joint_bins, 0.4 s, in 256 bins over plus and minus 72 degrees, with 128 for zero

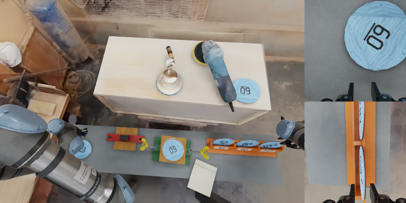R joints -105 -116 -119 -46 87 -105, 400 -592 848, -20 0 -98, 98 -1 -20, 26. L joints -39 -136 -128 -5 91 -152, 382 598 713, -1 3 -100, -39 92 3, 30. Camera 252 84 1770, 35 5 -94, 6 -100 -3

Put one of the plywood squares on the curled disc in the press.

128 128 128 128 128 128 75 129 127 129 127 128 128 88
